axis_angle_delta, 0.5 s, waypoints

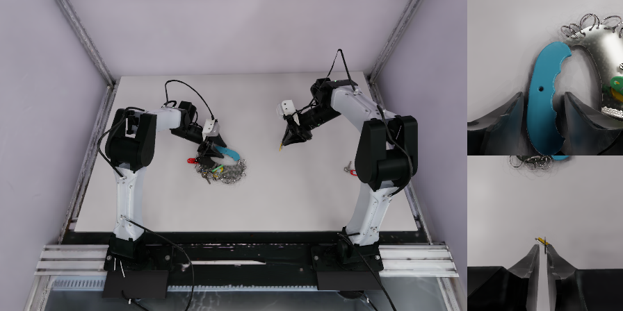R 355 -150 122, -12 78 -61, 99 15 -1, 3. L 382 67 18, -20 -91 -37, -98 21 0, 40. Camera -115 -1 853, 49 3 -87, 0 -100 -3

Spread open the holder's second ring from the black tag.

right position: -0.4 -5.4 1.6; rotation: -0.05 -0.07 -1.00 9.0; gripper: 0.0
left position: -0.4 -0.4 3.8; rotation: 0.98 0.04 0.20 3.1; gripper: 3.2
